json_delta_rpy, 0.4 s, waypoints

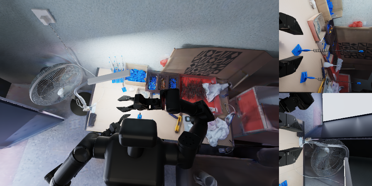R 259 126 303, 3 89 -45, 100 -3 -1, 45. L 210 50 63, 63 -70 -34, -74 -67 0, 60. Camera 37 -10 1157, 34 1 -94, 6 -100 1

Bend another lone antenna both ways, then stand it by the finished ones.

{"right": {"position": {"x": 0.3, "y": 0.1, "z": 0.0}, "rotation": {"roll": 0.0, "pitch": -0.1, "yaw": 0.0}, "grip": 0.42}, "left": {"position": {"x": -16.8, "y": -8.2, "z": -0.2}, "rotation": {"roll": 0.1, "pitch": 0.2, "yaw": -2.1}, "grip": 0.56}}
